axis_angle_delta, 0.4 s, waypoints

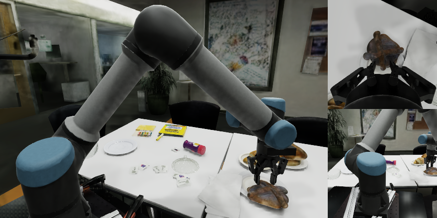R 531 -417 57, -10 -4 -99, -54 84 2, 47. Camera -164 -453 512, 79 55 -28, 57 -82 -2

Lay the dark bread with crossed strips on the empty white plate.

position: -0.1 0.1 -0.1; rotation: 0.50 0.87 0.00 0.3; gripper: 0.0
